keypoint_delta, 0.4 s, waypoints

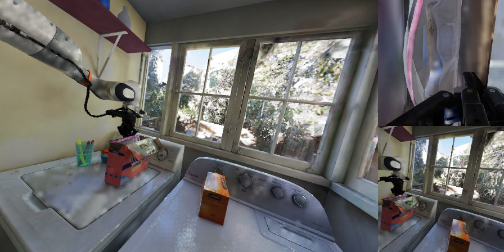R -345 207 633, 0 100 -2, -98 1 18, 4. Camera 418, 1 8 100, 99 -17 0

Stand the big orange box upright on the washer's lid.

R502511506495500504503500503
